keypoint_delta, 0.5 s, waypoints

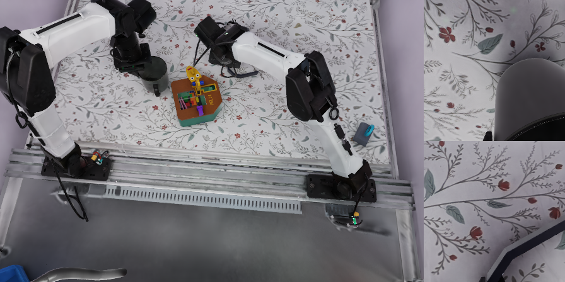R 58 824 566, 11 86 49, 97 0 -22, 7. L -221 760 468, -1 100 -2, 98 2 22, 6. Camera 854, 0 95 31, 100 -1 0

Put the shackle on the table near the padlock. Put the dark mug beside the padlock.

R502500499506501497492501501 L499493500495499504507500507
